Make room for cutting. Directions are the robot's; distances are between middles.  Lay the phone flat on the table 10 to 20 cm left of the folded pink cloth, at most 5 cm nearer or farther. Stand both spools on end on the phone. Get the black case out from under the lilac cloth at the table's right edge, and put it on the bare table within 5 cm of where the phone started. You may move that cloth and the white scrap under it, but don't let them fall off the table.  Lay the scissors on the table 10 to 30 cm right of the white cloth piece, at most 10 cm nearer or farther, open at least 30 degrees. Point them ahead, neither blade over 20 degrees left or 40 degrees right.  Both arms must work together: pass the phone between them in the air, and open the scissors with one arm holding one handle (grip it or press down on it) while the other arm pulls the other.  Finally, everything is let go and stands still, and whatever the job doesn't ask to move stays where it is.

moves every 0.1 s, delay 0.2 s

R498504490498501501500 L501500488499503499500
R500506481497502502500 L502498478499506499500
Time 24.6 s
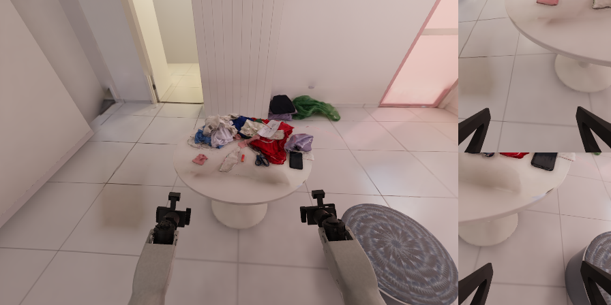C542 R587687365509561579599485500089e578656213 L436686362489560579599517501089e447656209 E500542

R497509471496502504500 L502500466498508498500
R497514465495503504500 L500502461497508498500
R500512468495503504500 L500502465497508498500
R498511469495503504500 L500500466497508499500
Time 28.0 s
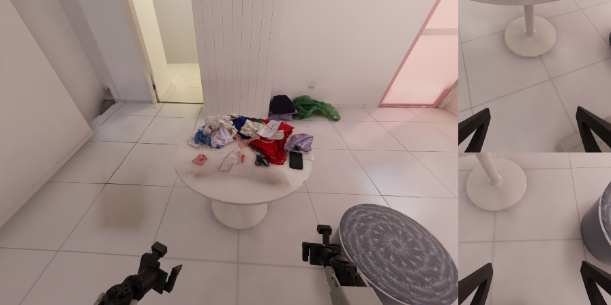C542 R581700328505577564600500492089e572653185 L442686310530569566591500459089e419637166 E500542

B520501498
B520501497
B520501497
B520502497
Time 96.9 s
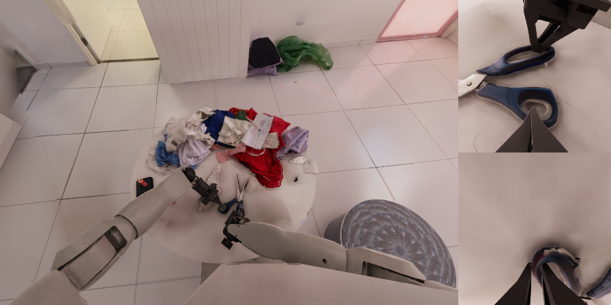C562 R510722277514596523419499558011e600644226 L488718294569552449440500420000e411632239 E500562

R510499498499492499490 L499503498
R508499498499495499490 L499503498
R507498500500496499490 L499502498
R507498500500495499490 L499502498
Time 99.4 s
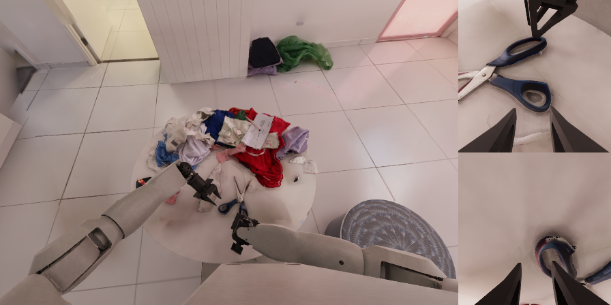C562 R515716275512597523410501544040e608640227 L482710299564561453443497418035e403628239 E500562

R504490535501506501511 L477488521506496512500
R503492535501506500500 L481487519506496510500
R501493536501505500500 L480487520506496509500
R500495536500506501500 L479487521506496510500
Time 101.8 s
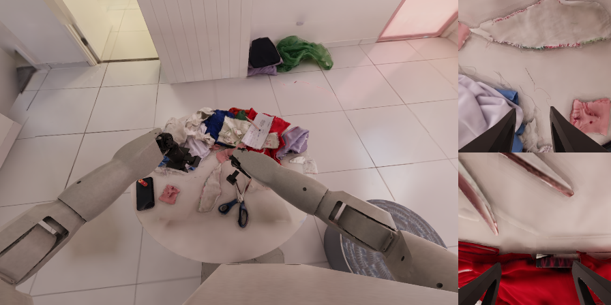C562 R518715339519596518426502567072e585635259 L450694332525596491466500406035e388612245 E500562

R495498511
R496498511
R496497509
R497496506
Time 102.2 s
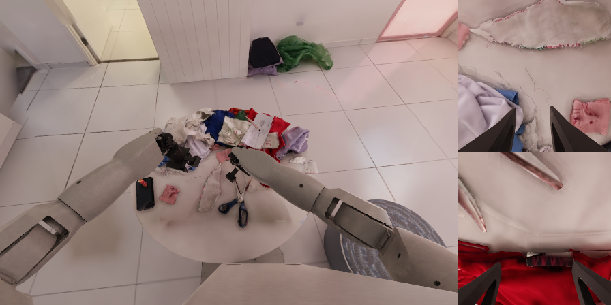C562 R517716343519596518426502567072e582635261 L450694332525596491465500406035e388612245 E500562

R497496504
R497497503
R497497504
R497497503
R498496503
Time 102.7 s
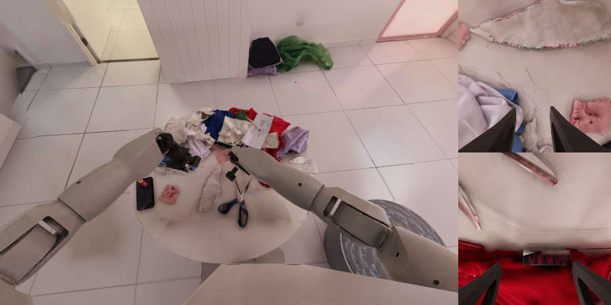C562 R517716344519596518426502567072e581634261 L450694332525596491465500406035e388612245 E500562

R499497502
R500498501
hold
hold
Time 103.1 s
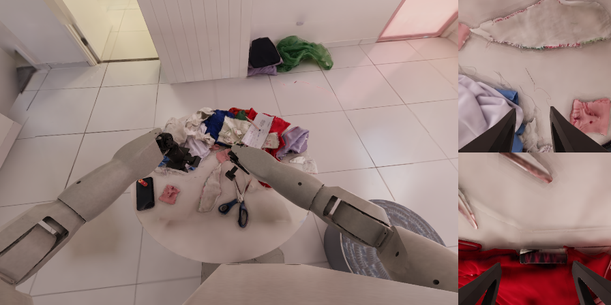C562 R516715344519596519426501567072e581634262 L450694332525596491465500406035e388612245 E500562

R500501502
R499503504
R498503504
R497503504
R497504504
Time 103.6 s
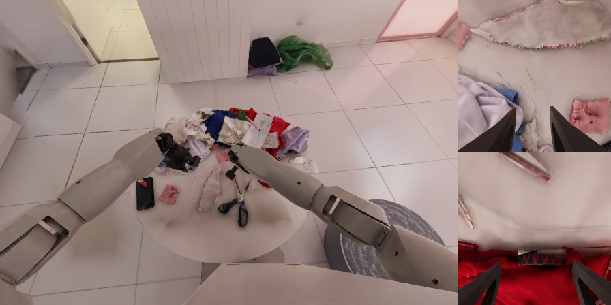C562 R516716345519596519426501567072e580634262 L450694332525596491465500406035e388612245 E500562

R498503503
R499504501
R500506500
R501506499
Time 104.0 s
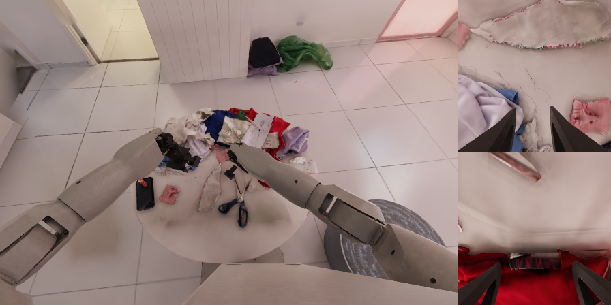C562 R515718347518597519426501567072e578634263 L450694332525596491465500406035e388612245 E500562

R502507499
R502508499
R502506499
R501504499
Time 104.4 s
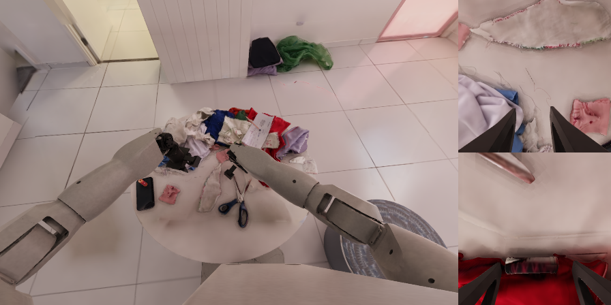C562 R515719347518597519426500567072e577634263 L450694332525596491465500406035e388612245 E500562

R500504499
R500506499
R500506499
R500506498
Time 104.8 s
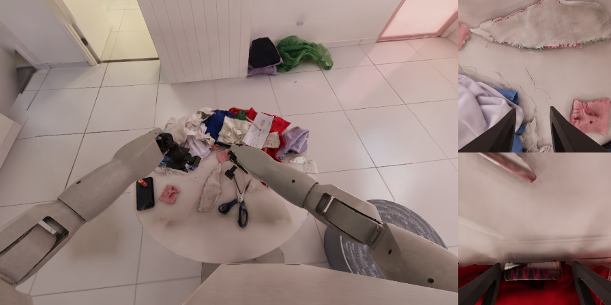C562 R515721348518597519427500568072e576634263 L450694332525596491465500406035e388612245 E500562

R500506498
R500507499
R500500500
R500500500500500500500
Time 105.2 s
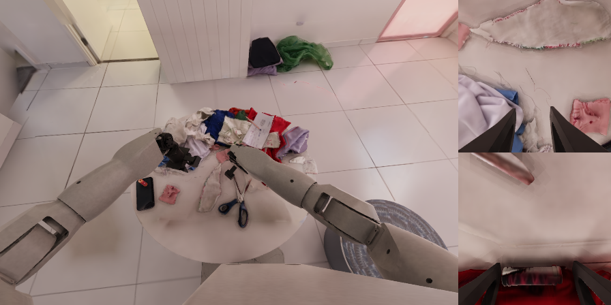C562 R515723348518597518427501568072e575634263 L450694332525596491465500406035e388612244 E500562

hold
hold
R502499499500500499474
R502498499500500499474
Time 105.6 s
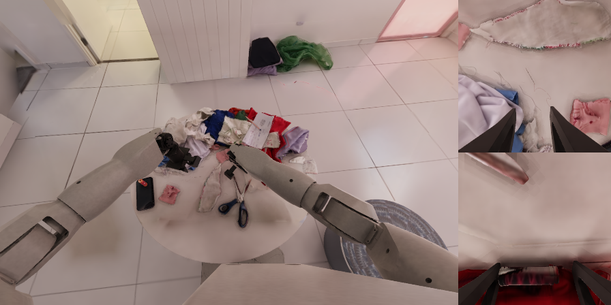C562 R515723348518597519427500568072e575634264 L450694332525596491465500406035e388612244 E500562

R501498499500500500486
R500499498500500500493
R499498497500500500493
R496498495500500500493
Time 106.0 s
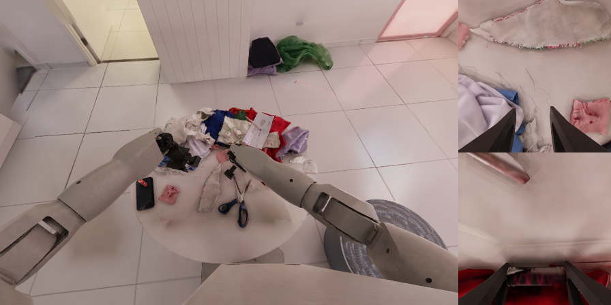C562 R515722348518597519427500568054e575634263 L450694332525596491465500406035e388612244 E500562

R495498493
R496499493
R498499495
R500499497
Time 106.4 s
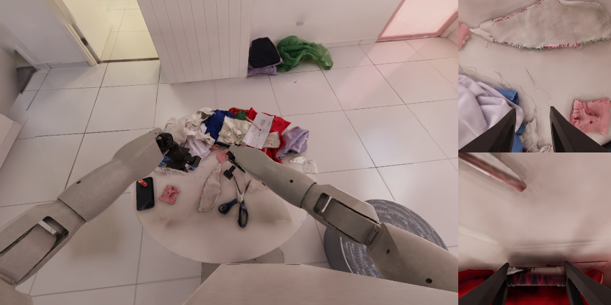C562 R514722348517597519426500568054e575634263 L450694332525596491465500406035e388612244 E500562

R501499498
hold
R502500498
R502500498
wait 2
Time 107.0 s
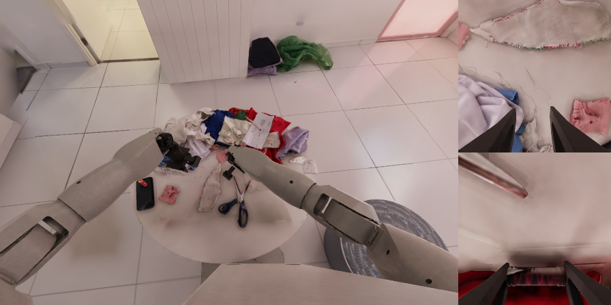C562 R513721347517597519426500568054e575634263 L450694332525596491465500406035e388612245 E500562

hold
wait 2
R497499497
R495499495
R493499494
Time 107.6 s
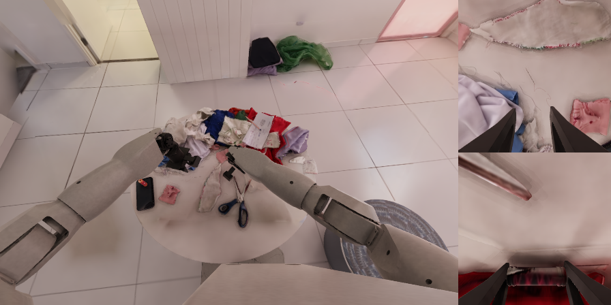C562 R513722346517597519426500568054e575634262 L450694332525596491465500406035e388612245 E500562

R495500496
R495500496
R494500495
R493501494
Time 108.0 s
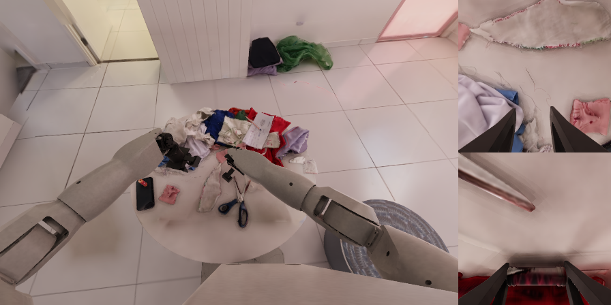C562 R512722345518597519427500568054e575635262 L450694332525596491465500406035e388612244 E500562

R494500495
R495499498
R497499499
R498499500
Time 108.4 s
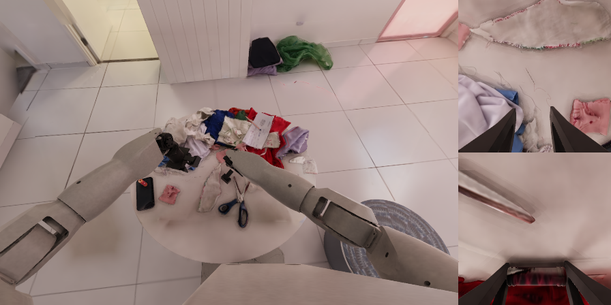C562 R511722343518596519426500568054e575635261 L450694332525596491465500406035e388612244 E500562

R498499500
R498498500
R498498500
hold
hold
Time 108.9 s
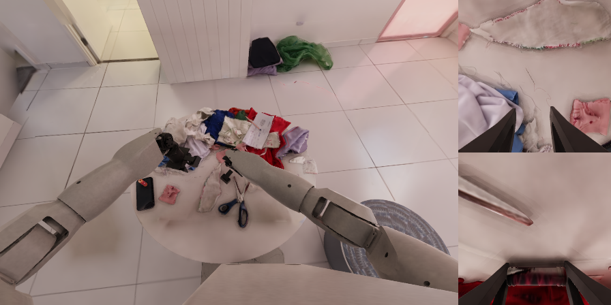C562 R510722343518597519426500568054e574635261 L450694332525596491465500406035e388612244 E500562

R500499500500500500514
R500499500500500500512
R500499500500500500509
hold
hold
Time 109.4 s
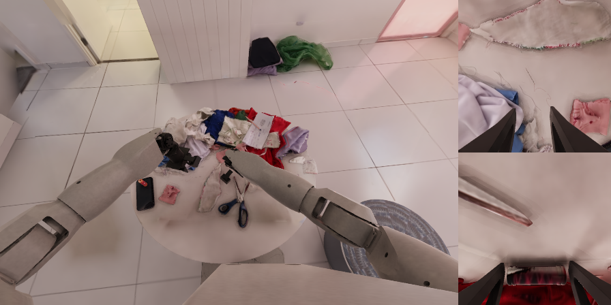C562 R510722343518597519426500568065e574635261 L450694332525596491465500406035e388612244 E500562

hold
R500486500
R500474500
R508466499
R519468497
R522478499
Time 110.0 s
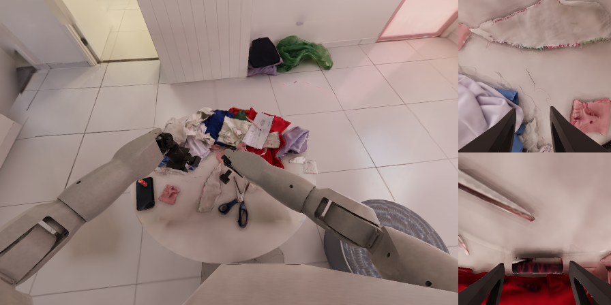C562 R509717341518597519426501567065e577635261 L450694332525596491465500406035e388612245 E500562

R527483498 L509501501501502502500
R530482493 L517502502502503504500
R531478490 L523502503503504504500
R525487494 L522500502502504501500
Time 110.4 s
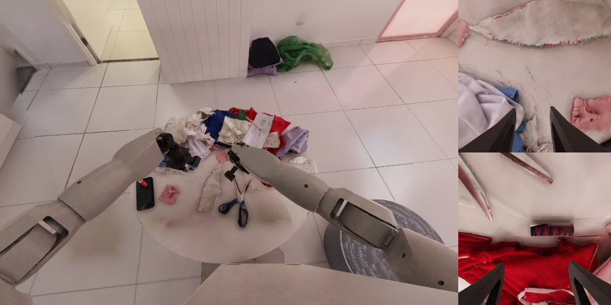C562 R516707341518597519426500567065e587634260 L449695332522597492465500406035e388612245 E500562

R528490495499502500500 L525501503502505503500
R530489492498503501500 L530503505504506506500
R535486489498503502500 L538503506505507507500
R529492494e528490496 L533500504503505503500
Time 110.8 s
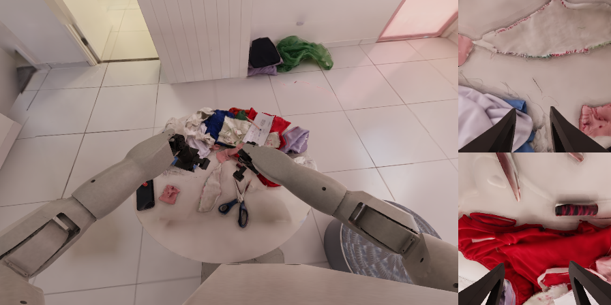C562 R526702338517597518427500568065e597633258 L457697333516599494459501409035e392615248 E500562

R530495493499503500500e528489496 L532500504503505504500
R533495491498504501500 L532503505504506506500
R537492491498504503500 L537503508505507507500
R529495496499503501500 L530501504502505504500
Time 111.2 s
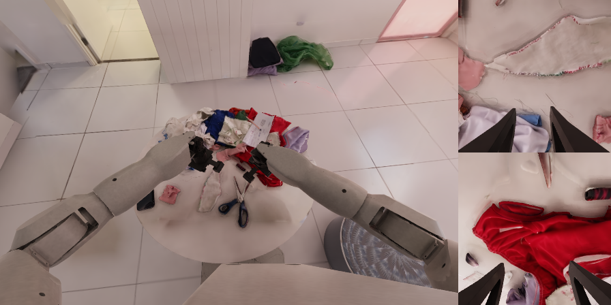C562 R537699334516598515430501571065e608631254 L469698334508600498451502413035e400618253 E500562

R531498493498504501500 L531501504503505504500
R530496490498504502500 L533502506504506506500
R535496486497504503500 L536503508505507507500
R531497493499503501500e525487492 L530501504503505504500
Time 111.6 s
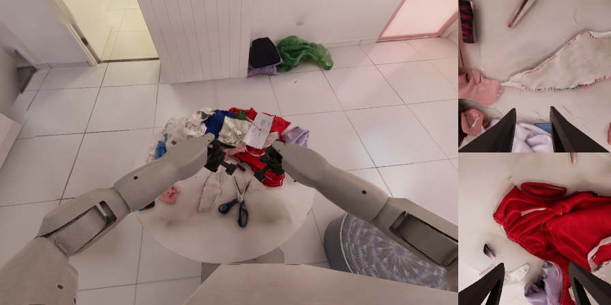C562 R548696332514598512433501575065e617628251 L481700336499600503444502417035e408621258 E500562

R531497494499504501500e525485493 L531501503503505504500
R533495491498504502500 L533503505504506506500
R536492491498505503500 L537505508504506507500
R529494497499504501500 L530502504502504503500
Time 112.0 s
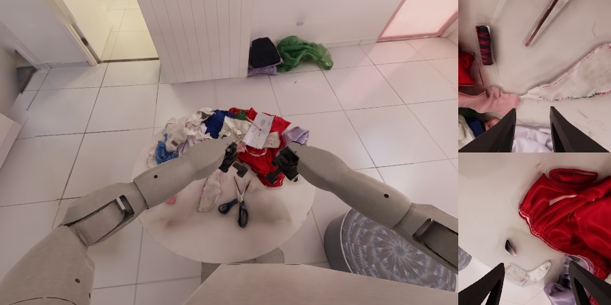C562 R559696327511599508437501578065e626624246 L491702337491599509438501422035e417623263 E500562

R524499494 L528504504502503501500
R516498493499502501500 L524508505502502502500
R516498492499502502500 L521511507
R517498495 L521509503500501501500
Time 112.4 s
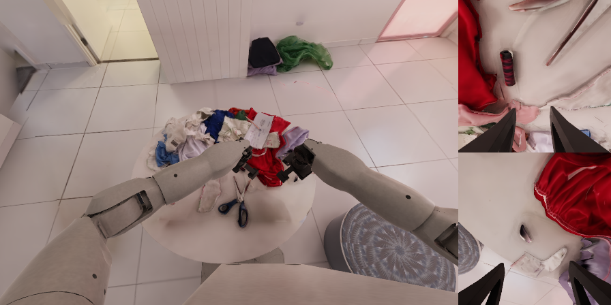C562 R569694326510599506442501581065e634620242 L503704339487598513433501426035e427625267 E500562

R512497499 L520507503
R504497500 L515505503
R499498500 L511504503
R498498500 L508504502
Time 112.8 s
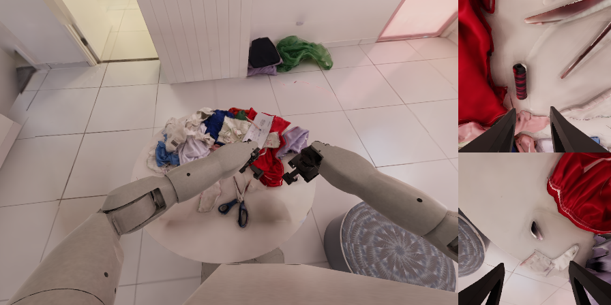C562 R574694324510599505443501582065e637618240 L509709340485598513433500426035e434626269 E500562

L507504502
L507503502
L509503501
L509503502
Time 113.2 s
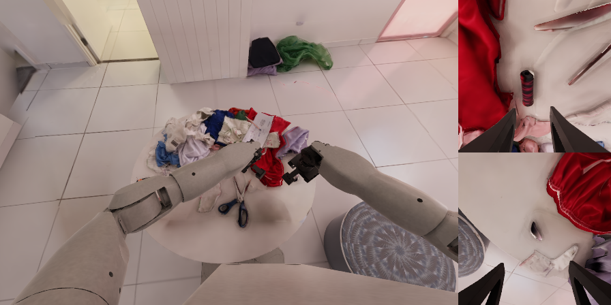C562 R574693324509599505443501582065e637618240 L511711341485598513433500426035e437627270 E500562

L506501501
Re502495503 L503499501
Re502495503
R502499501
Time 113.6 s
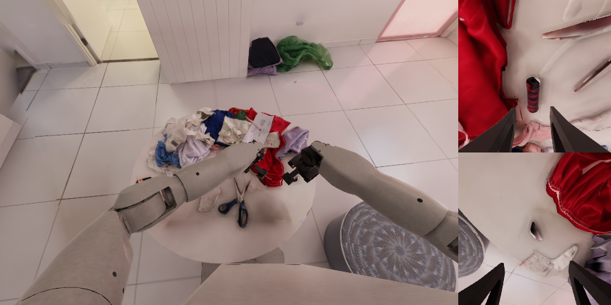C562 R574693324509599505443501582065e637618240 L513712341485598513433500426035e440627270 E500562

R503498501
R502499500
hold
hold
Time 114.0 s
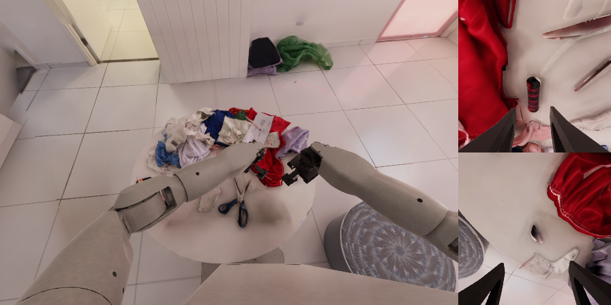C562 R573694323508600505442501582065e637618240 L513712341485598513433500426035e440627270 E500562

hold
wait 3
L497508502501501500500
L496515503
L495516501
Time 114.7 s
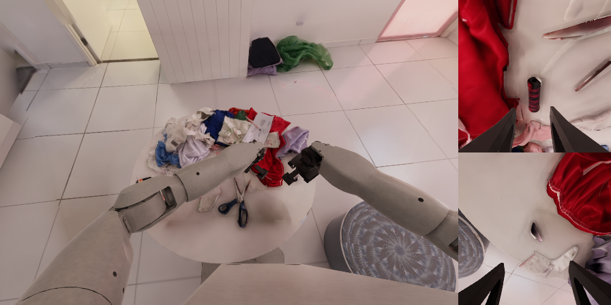C562 R574694324509600505443501582065e638618240 L514712341485598513433500426035e440627270 E500562

L497512500
L500511498
L501511497
L500507497
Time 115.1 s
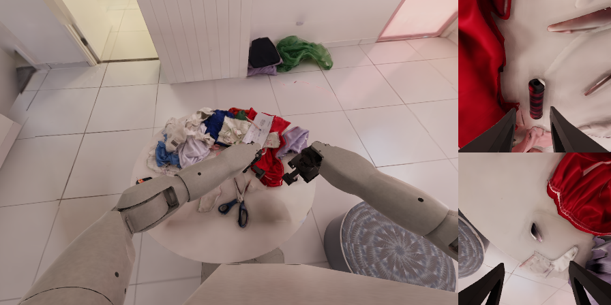C562 R574694324509600505443501582065e638618240 L512717344485598515432501426035e441628270 E500562

L500506497
L500506499
L500508498
L500508497
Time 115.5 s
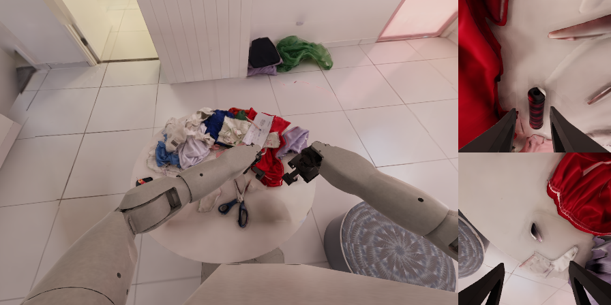C562 R574694324509600505443501582065e638618240 L512720344485598515432501427035e443628269 E500562

L500507497
L500504497499501500472
L500501498499501500472
L500500499500500500485
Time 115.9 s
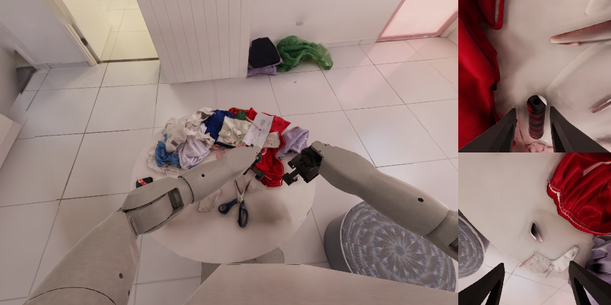C562 R574694324509600505443501582065e638618240 L512722343485598515432501427029e444629269 E500562

L500500499500500500492
L500500499500500500492
L500499499500500500493
hold
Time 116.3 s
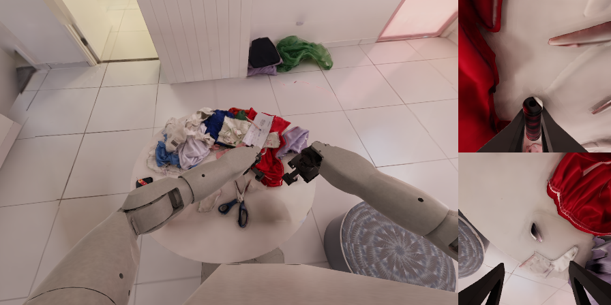C562 R574694324509600505443501582065e638618240 L512723343486598515431501427016e444629269 E500562

hold
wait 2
L499485499497500497490
L500471499494500495490
L493459496493496490490
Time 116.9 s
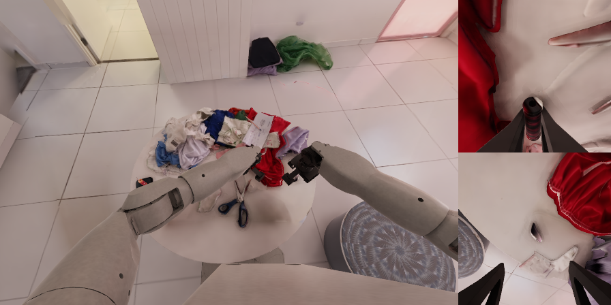C562 R574694324509600505443501582065e638618240 L513722343486598514431501427016e443629269 E500562

L482454499494492487490
L468469494496488487490
L461488487497485489490
L471503483497490494490
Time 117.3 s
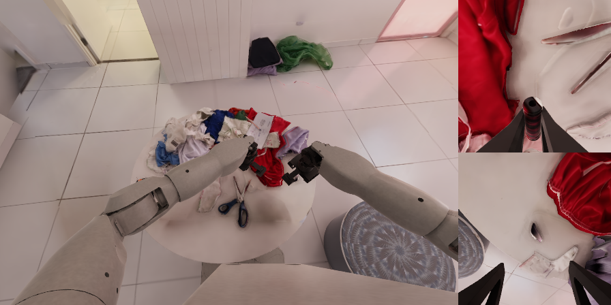C562 R574694324509600505443501582065e638618240 L512707341501600506436505423016e433627267 E500562

L474506477496491494490
L475496483498487490490
L482492491500490491490
L470497489499490494490
